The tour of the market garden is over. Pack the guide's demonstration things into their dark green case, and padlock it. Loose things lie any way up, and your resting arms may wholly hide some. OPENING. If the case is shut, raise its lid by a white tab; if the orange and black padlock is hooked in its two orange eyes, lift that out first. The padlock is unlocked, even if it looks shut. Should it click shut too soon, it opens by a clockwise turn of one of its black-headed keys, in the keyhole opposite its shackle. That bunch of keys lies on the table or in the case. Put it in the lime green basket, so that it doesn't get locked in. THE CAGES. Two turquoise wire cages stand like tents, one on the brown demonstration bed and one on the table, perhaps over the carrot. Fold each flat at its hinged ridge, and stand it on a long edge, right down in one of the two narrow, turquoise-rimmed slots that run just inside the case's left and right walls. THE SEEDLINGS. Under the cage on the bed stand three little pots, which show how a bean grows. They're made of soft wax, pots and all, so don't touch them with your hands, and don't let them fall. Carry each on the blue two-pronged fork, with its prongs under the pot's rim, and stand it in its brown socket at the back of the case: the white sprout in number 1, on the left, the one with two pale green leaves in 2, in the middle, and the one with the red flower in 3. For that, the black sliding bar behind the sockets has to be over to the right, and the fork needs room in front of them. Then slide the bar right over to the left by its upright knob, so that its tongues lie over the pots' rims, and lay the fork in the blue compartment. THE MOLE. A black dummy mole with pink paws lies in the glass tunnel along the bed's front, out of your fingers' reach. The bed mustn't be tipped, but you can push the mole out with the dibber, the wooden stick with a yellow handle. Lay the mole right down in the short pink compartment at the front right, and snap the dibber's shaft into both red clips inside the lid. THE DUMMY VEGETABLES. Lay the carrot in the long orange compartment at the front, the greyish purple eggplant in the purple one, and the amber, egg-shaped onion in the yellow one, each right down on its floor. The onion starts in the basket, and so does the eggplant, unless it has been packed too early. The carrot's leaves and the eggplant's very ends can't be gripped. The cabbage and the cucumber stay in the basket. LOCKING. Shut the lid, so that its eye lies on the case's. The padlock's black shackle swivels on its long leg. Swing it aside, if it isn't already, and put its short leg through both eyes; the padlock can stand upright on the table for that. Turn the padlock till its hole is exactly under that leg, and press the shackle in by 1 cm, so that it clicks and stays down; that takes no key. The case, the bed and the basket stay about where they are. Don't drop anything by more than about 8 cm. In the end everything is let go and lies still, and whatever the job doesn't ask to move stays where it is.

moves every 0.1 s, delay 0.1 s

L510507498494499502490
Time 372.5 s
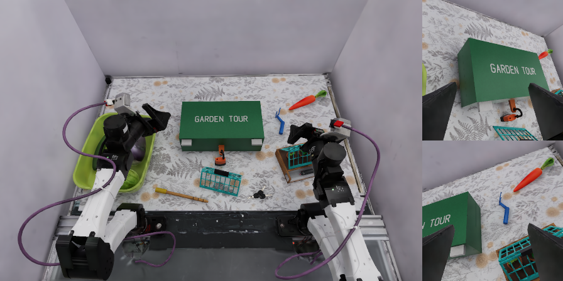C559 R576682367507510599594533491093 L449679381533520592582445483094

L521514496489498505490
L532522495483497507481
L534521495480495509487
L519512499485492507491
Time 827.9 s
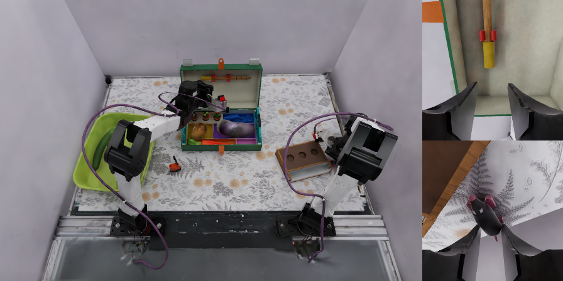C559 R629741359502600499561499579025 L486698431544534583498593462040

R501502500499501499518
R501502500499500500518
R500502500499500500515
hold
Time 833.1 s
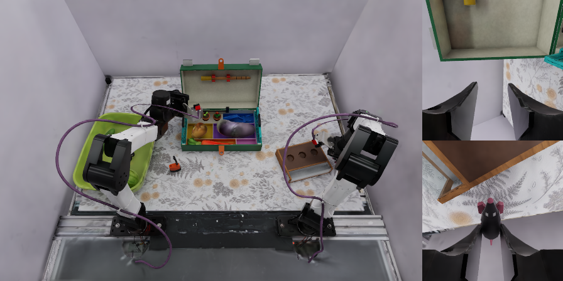C559 R627733360498600498530502595021 L461701421541538583499591459040

R486457506502498498490 L466492475504504499500
R477457509502498498490 L467492475504504499500
R469459511502498499490 L469494474503505499500
R465460511501498499490 L470496474502505499500
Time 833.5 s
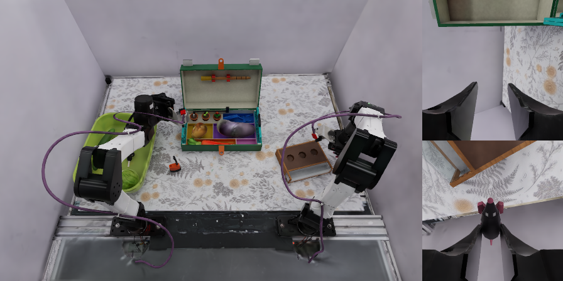C559 R623723361498600498527502596021 L448699416540536584500592461040

R473467508 L479498478501505500500
R471471508502500499490 L483501478500505500500
R468474508502500499490 L484505478499506500500
R461473511502499499490 L479508476498505500500
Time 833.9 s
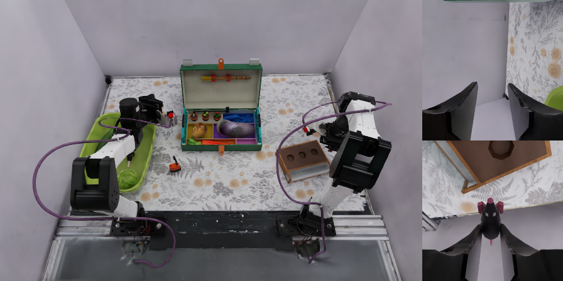C559 R613716364498600496524504597021 L439696412541534585500593463040

R468475512503499499490 L483507479499504499500
R468479512503500499490 L495506483499505499500
R466483511503501499490 L505506486499505499500
R459486513502500500490 L507506489499505499500
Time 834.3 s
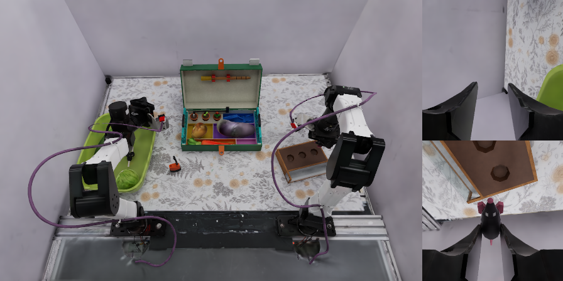C559 R602712367498600495520505598022 L433697409541534585499593463040

R465488513 L505506489498504499500
R466491513502500500490 L505506489498503499500
R465495514501501501490 L504506490498503499500
R457497516500499501490 L503504491
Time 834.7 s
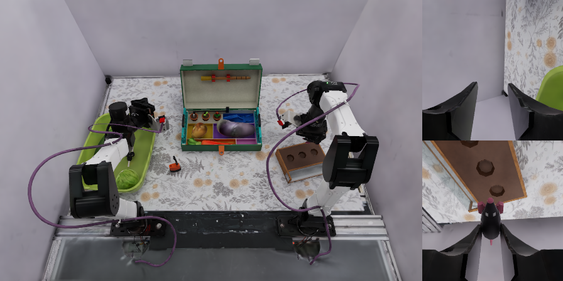C559 R591709370499600495516505599022 L434697408543534584499593463040

R463497515 L501503495
R463496514501500501490 L500502498
R462496514501501502490
R455495516501500502490
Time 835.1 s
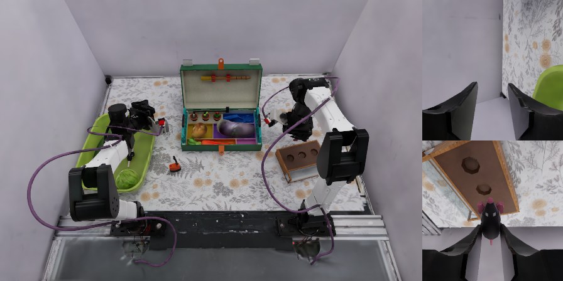C559 R581709373500600494512506599022 L434698406545534583499593462040

R461496514
R460498512500499502490
R461498512500500502490
R454499515500499503490
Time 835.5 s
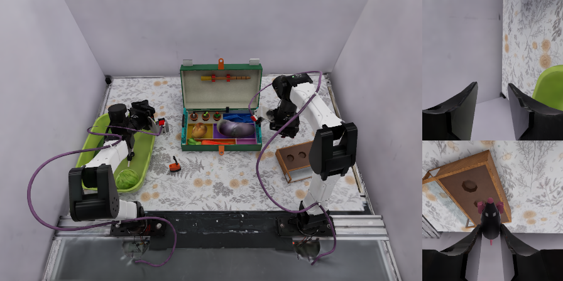C559 R569708377500600493509507599022 L434698406545534582499593462040

R460500512
R460505511499499503490
R461508511499500503490
R456512514499499502490
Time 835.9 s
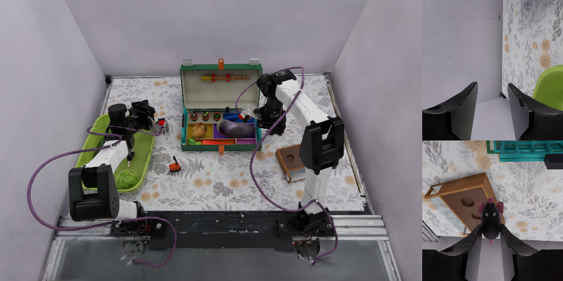C559 R558709380500600492506508600022 L434698406545534582499593462040

R461511511
R462514510500499503490
R465516510501499503490
R465517512501499504490
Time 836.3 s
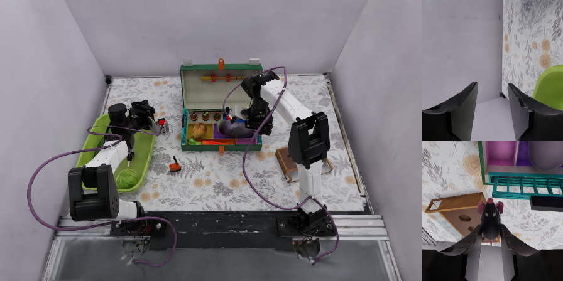C559 R548714383502599489503511599022 L434698406545534582499593462040

R464518513502499504490
R472512512502500504490
R479506511503501504490
R482503511504501505490
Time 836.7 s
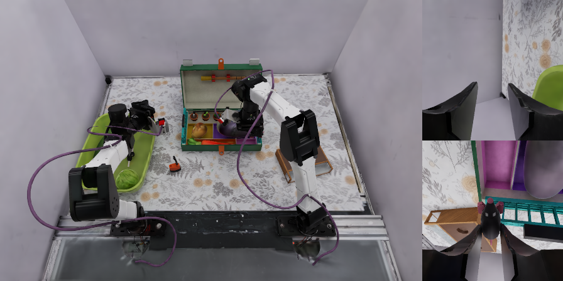C559 R541720384502599487501513599022 L434698406545534582499593462040

R484506510504501504490
R483510509503500504490
R483513509503500504490
R484514508502500504490
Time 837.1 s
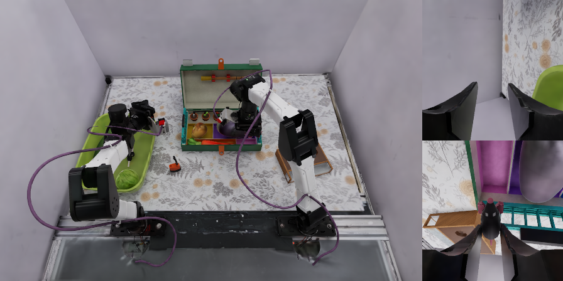C559 R539720385502599488501512599022 L434698406545534582499593462040

R485517508502500504490
R485519508502500504490
R485522507501500503490
R485524508501500503490
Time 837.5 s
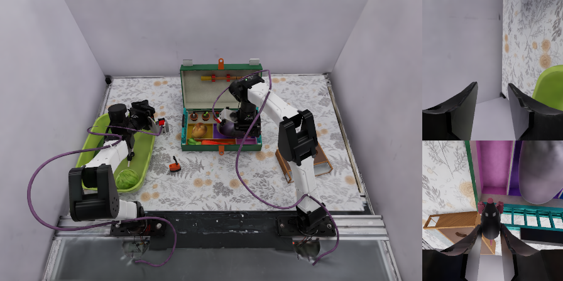C559 R539720385502599489501511599022 L434698406545534582499593462040

R486524508501499504490
R486523508501499504490
R486523507501499504490
R486523507500499504490
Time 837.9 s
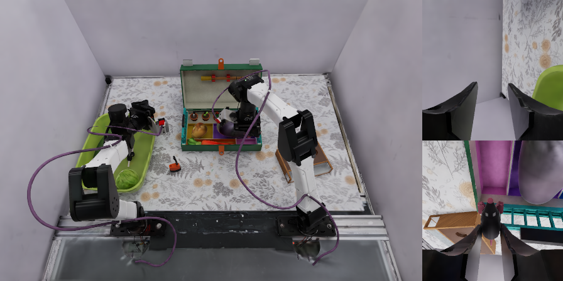C559 R539720385502599489502511599022 L434698406545534582499592462040

R486523507500499504490
R486523508500499504490
R486523508500499504490
R486523508500499504490
R486523508500499504490
R486523508500499504490
R486523508500499504490
R486523508500499504490
R486523508500499504490
R500500500500500500490
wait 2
R498501502
R498502502
R498501502
R498501502
R498501502
R498501502
R498501502
R498501502
R499501502
R499501502
R498501502
R494501505
R490500508501500502490
R488500509500499503490
R488499506500499503490
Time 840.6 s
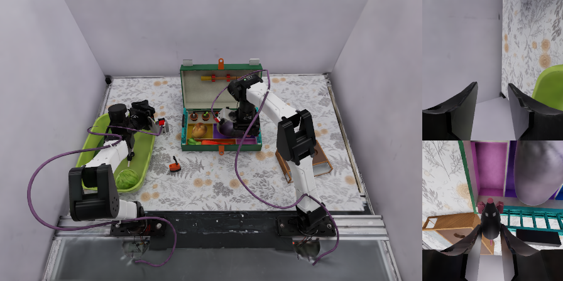C559 R538721387502599490502510599022 L434698406545535582499592462040

R490495502500499503490
R492493500
R493497498
R494504497
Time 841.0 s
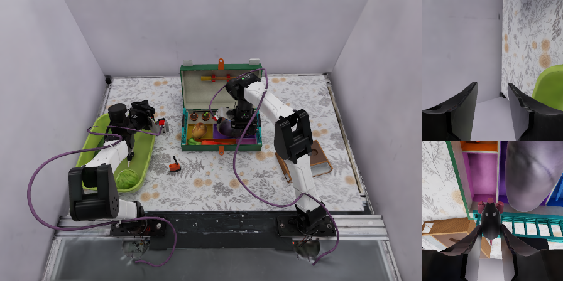C559 R535722389500600491501509600022 L434698406545535582499592462040

R495509495
R496511495
R498513493
R498508494
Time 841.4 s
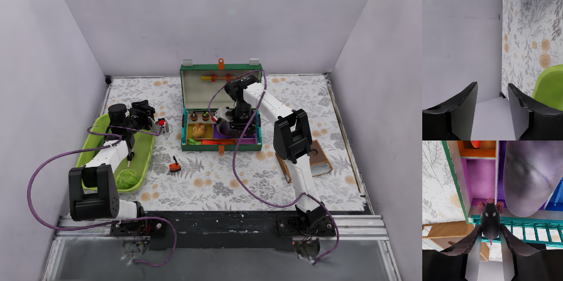C559 R534724389500600491501509600022 L434698406545535582499592462040

R498507495
R498506495
R498508493
R499508493
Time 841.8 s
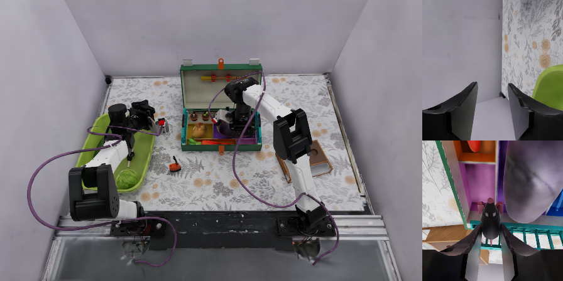C559 R535727389500600491501509600022 L434698406545535582499592462040

R498504494
R498500495
R498498495
R499498494
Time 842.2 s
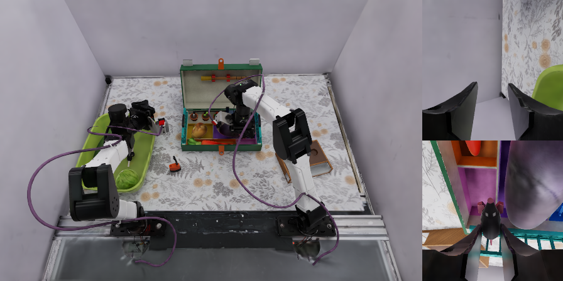C559 R534729389500600491501509600022 L434698406545535582499592462040

R499498493
R499498493
R499497494
R499495496
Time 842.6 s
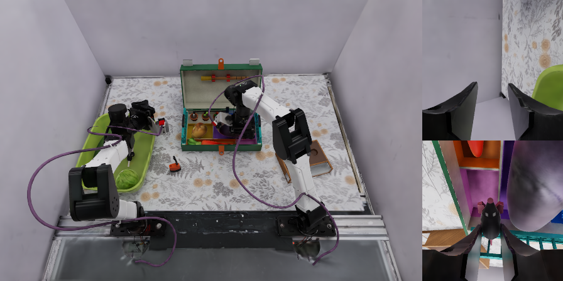C559 R534729388500599490500510599022 L434698406545535582499592462040

R500495498
R501495498
R501495499
R501494499
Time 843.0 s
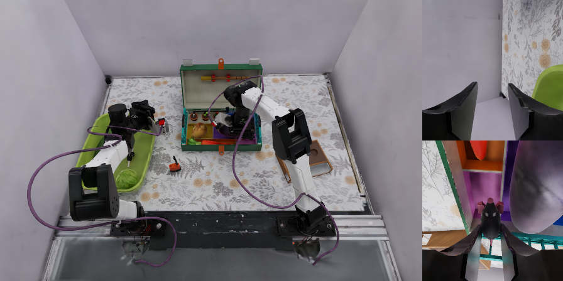C559 R534730387500599489501511599022 L434698406545535582499592462040

R500494500
R500494500
R500496500
R501498500
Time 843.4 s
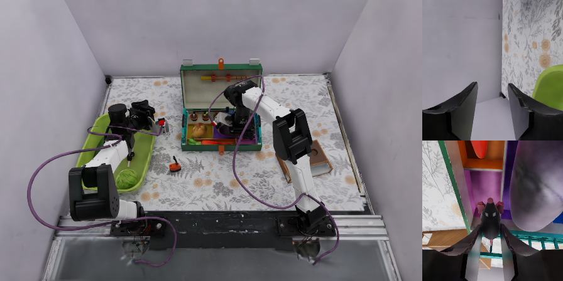C559 R534729387500599490501510599022 L434698406545535582499592462040

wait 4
R500504499
R500507497
R500508497
R498508499
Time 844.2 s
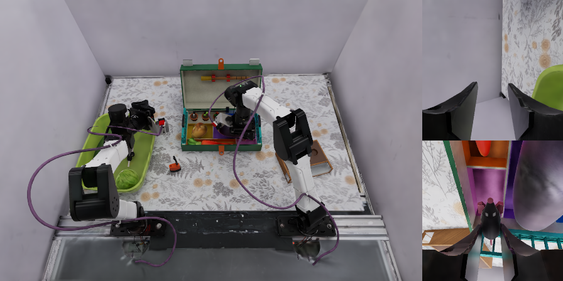C559 R535729386500599488501512599022 L434698406545535582499592462040

R496508501502500502490
R496509501502500502490
R496510501502500502490
R495511502503500502490
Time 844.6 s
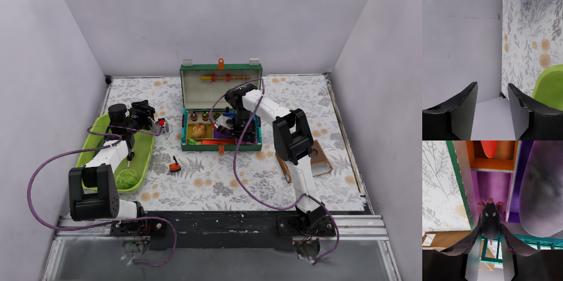C559 R535731385501599487501513599022 L434698406545535582499592462040

R495509503503500502490
R495509503503500502490
R495509504503500502490
R496509503502500502490
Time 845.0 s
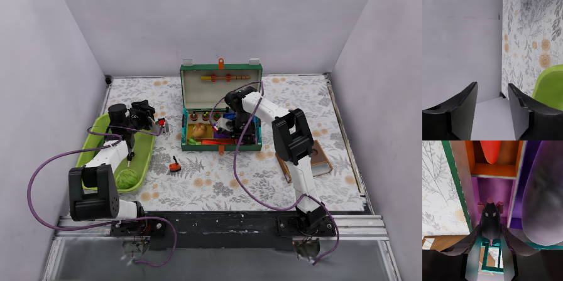C559 R535734384501599488501512599022 L434698406545535582499592462040

R496507503
R496504503
R496503503
R496503503
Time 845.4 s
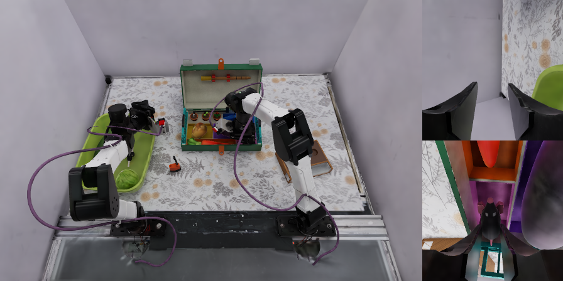C559 R535735384500599488501512599022 L434698406545535582499592462040

R497503502
R497503502
R498502501
hold
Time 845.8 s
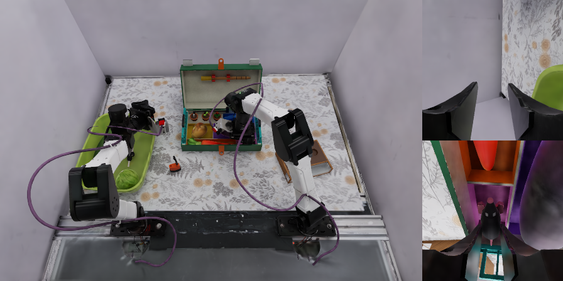C559 R534736385499599489501511599022 L434698406545535582499592462040

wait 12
R500502500
R500504500
R500506500
R500508500
R500507500
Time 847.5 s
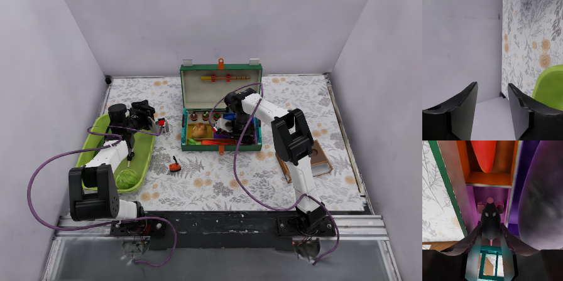C559 R534736385499599490501510599022 L434698406545535582499592462040

R500506500
R500505500
R500505500
R500505500
R500505499
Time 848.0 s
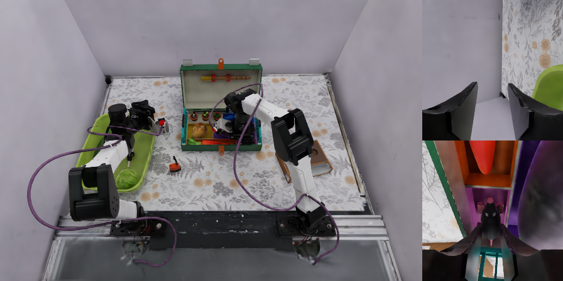C559 R534737385498600490501510600022 L434698406545535582499592462040

R501505499
R501504499
R500503499
R500502500
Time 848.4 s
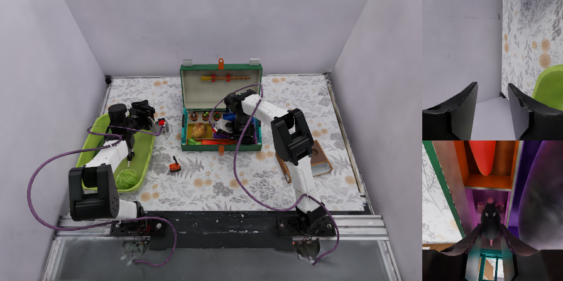C559 R534737385498600490501510600022 L434698406545535582499592462040

R500502500
R501502500
R501502499
R501502499
R501502500
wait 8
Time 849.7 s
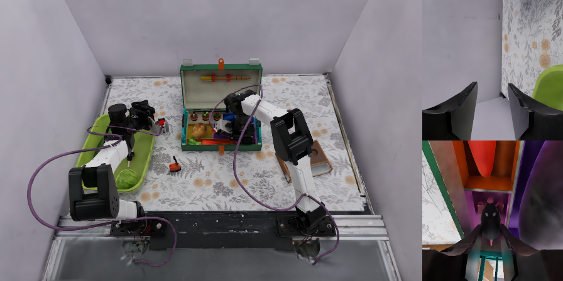C559 R534738385499599490501510599022 L434698406545535582499592462040

hold
R500499500500500500514 L510492506497500494500
R500499500500500500508 L519484513494500489500
R500499500500500500507 L528476520491500483500
L534470523489500480500
L528479517489499482500
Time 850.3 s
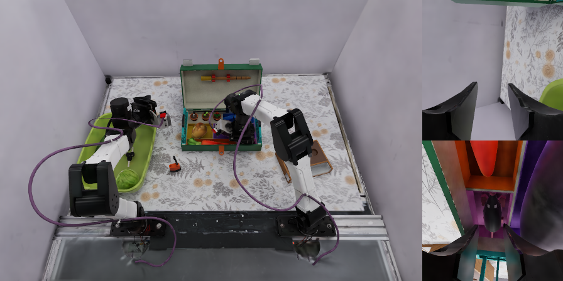C559 R534738385499599489501511599030 L439693410548533581506591459040

L528483515487499481500
L529485515485499480500
L526486514486499483500
L529481515487499482500
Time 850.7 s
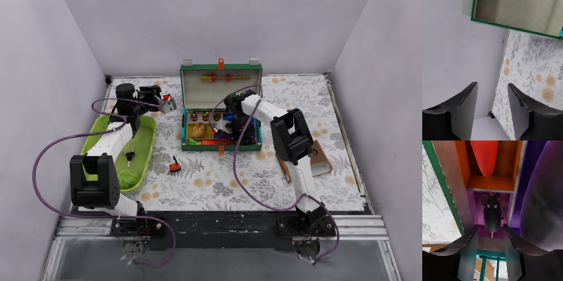C559 R534738385499599489501511599030 L447686417554531578521585452040

L530480514486499481500
L527484512487500483500
R500490503501500500513 L531480515486500481500
R500481504501500500513 L534479516485500478500
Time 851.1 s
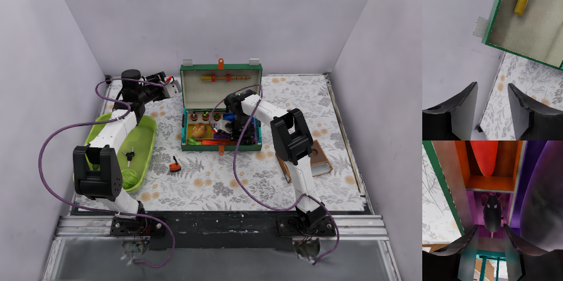C559 R534738384499599489501511599031 L455679422558529576534576445040

R500470506501500500517 L541472520484501475500
R500460508502500500516 L545470521484501474500
R501454504502499501514 L545470519483502473500
R506457492 L545470518482502473500
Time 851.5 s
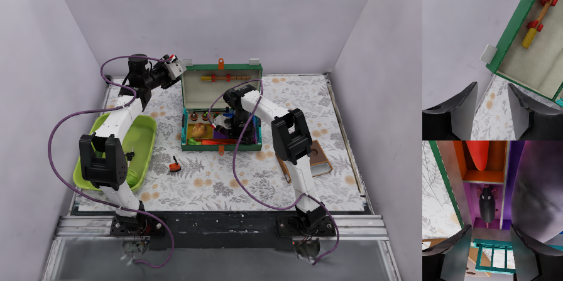C559 R532731388498600491501509600048 L465671431563524574549561438040

R513460475497499498500 L541473515483502475500
R515457466 L538476513484502477500
R515452463 L534480510485502480500
R520450462502502501500 L533482510486503481500
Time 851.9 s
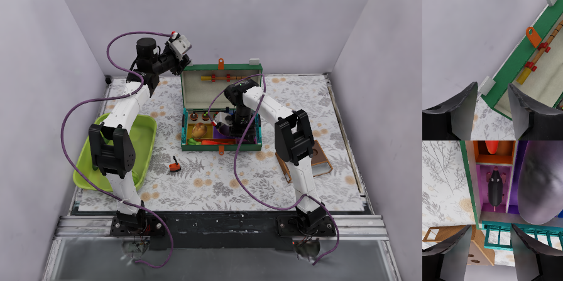C559 R534724384499599489501511599048 L475662438568517572561541432040

R523453464502503502500 L533483510486503481500
R525459466501504502500 L533485509487503482500
R531463475502507503500 L533493509487503482500
R535465482502509505500 L534499510487503482500
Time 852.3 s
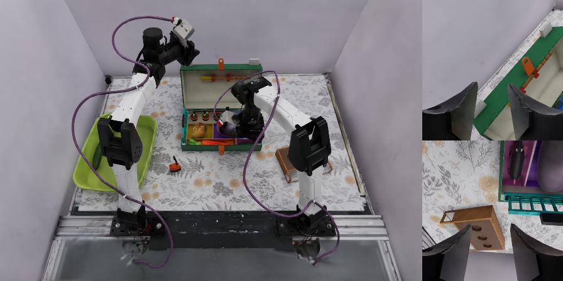C559 R539711375497600493501507600048 L483657444570512570567523429040

R540467489502511506500 L533503511488502482500
R544470495503513507500 L532506512490502482500
R543474498504512508500 L531507512492502482500
R540477499504511509500 L529504512494501483500
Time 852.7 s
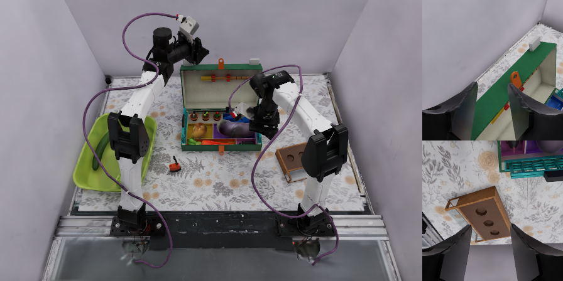C559 R551702375492600498513503599048 L492662448573511568568503427040

R539484505505510509500 L528502513496500483500
R534490509506509509500 L526499513497500484500
R528495511506508508500 L524497511498500486500
R520497510506506507500 L519493509500500488500
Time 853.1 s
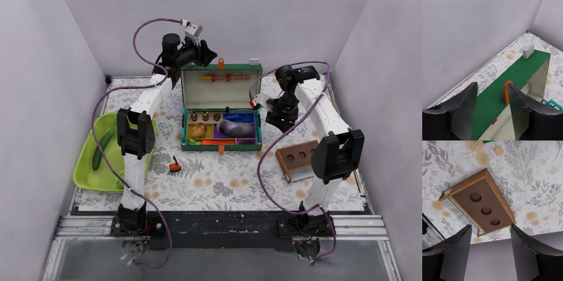C559 R563698377486599503525500597048 L498669451574508566567488427040

R514497511507505507500 L516491507501499490500
R511497511507504506500 L514490506501499491500
R509497510507503506500 L513489506501499492500
R508496509507503505500 L513490505501499493500
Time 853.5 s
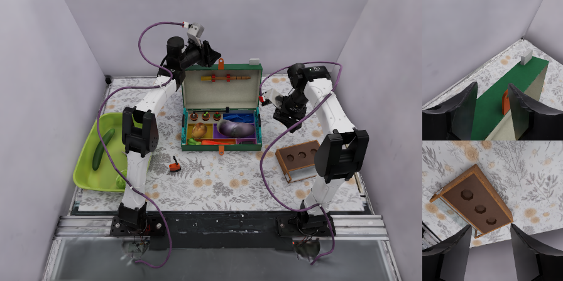C559 R570699381483598508533498595048 L502672454575504566566479427040

R507497507506502505500 L512491505501499494500
R506496506505502504500 L511492504502499494500
R506496506505502504500 L511492504502500494500
R506496506505502504500 L511492503502500495500
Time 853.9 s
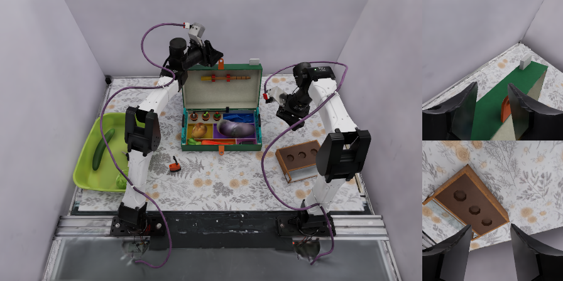C559 R572700383481598511535496593048 L504673455575502567565475428040

R505496505505502504500 L510492503502500495500
R503497503504501504500 L509491501502499497500
R501497502503501503500 L508489500503499497500
R500497500503500503500 L507487500503499498500
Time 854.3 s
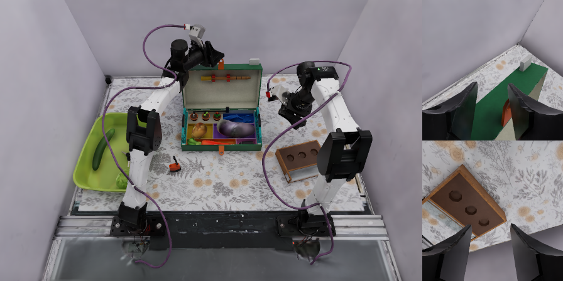C559 R574700385480597514537495593048 L505675456575501567564472429040

R500497500502500503500 L506487500503500498500
R500497500502500503500 L505488500503500498500
R500496499502500502500 L505489500503500499500
R500497499 L505492499
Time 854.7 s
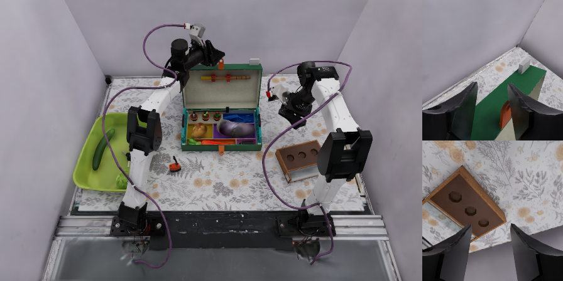C559 R574700385479597514538495593048 L505673456574499567564472428040

R499496499 L504495499
R499496499 L502498500
R500496500
R500498500 L498500502
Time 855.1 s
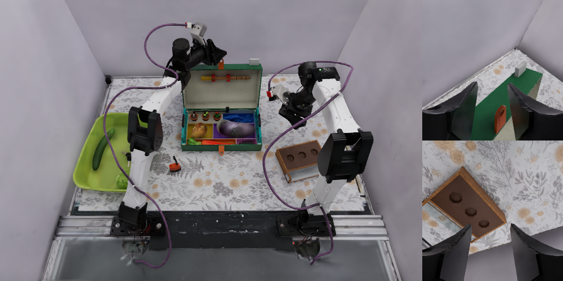C559 R574699385478596515538494593048 L507671456575498566563473428040

L498501501
L498501501
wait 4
L500507496496500501500
L502513492493501502500
L504520488489502503494
L504527484485503505494
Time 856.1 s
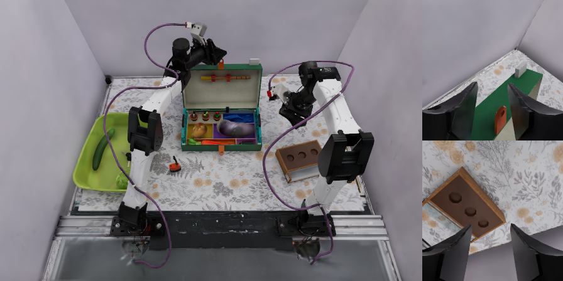C559 R574699385478596516537493592048 L507672456575498567564472428040

L505528480483503505495
L506525477483504505500
L504522479485504505500
L502516482488503504500
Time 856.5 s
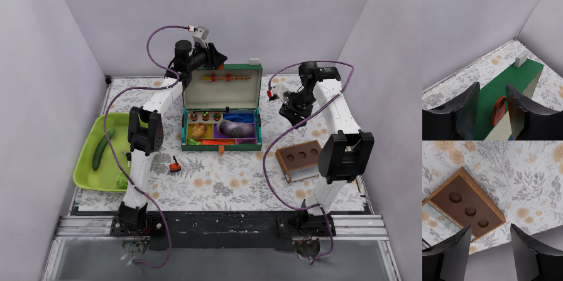C559 R574699385478596516537493592048 L508679454575507565563466430035

L500503486494502502500
L500498488496501502500
L505494482502505502491
L510489477508508503491
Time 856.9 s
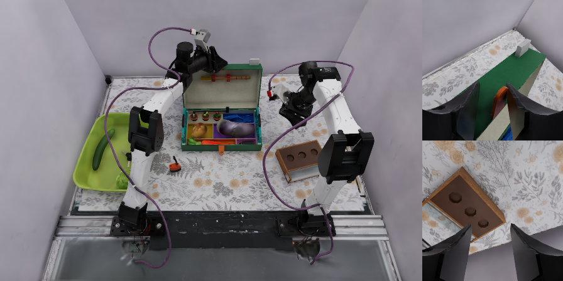C559 R574699385478596516537493592048 L509683452576513564563464432034

L513485469516512504494
L516482463521515505500
L516481454524517506500
L515479448526519507500
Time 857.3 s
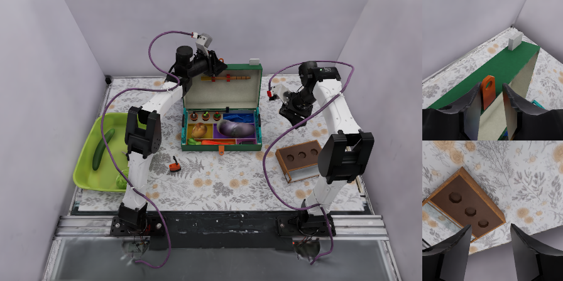C559 R574699385478596516537493592048 L509682447579509561561474425026

L516480441527522508500
L518481436527524509500
L520484432527525509500
L522486429527526510500
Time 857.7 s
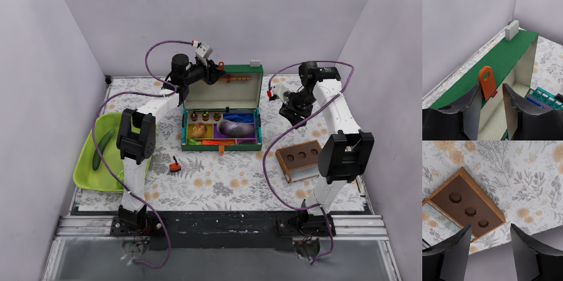C559 R574699385478596516537493592048 L508681438583504556556496417027

L523491427527527511500
L524495426527527512500
L524501425527527514500
L524505424526527515500
